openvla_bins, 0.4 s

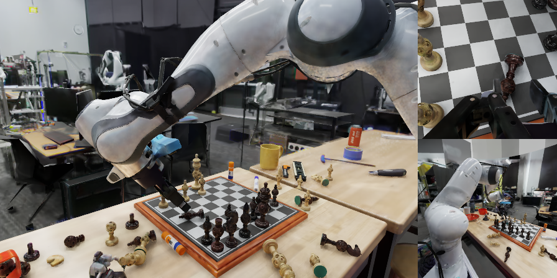R -69 177 701, 60 69 40, 45 12 -89, 35. Camera 412, 3 -97 -24

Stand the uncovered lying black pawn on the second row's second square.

126 136 130 148 166 125 107
